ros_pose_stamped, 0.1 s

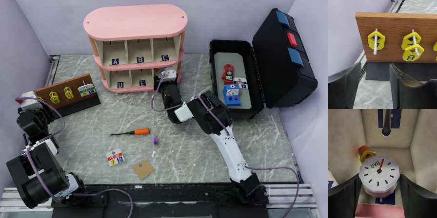R 546 -10 68, 99 17 4, 17 -99 -1, 54. L 324 487 131, 90 39 -20, 40 -92 0, 41. Camera -185 13 961, 52 -3 -85, -2 -100 2
right_pose: {position: {x: 0.5460, y: -0.0104, z: 0.0679}, orientation: {x: -0.690, y: -0.055, z: -0.719, w: 0.064}}
right_gripper: {position: 0.0544}
left_pose: {position: {x: 0.3245, y: 0.4866, z: 0.1305}, orientation: {x: -0.759, y: -0.160, z: -0.619, w: 0.128}}
left_gripper: {position: 0.0406}

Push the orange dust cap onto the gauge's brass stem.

right_pose: {position: {x: 0.5463, y: -0.0094, z: 0.0619}, orientation: {x: -0.697, y: -0.062, z: -0.712, w: 0.059}}
right_gripper: {position: 0.0133}
left_gripper: {position: 0.0416}
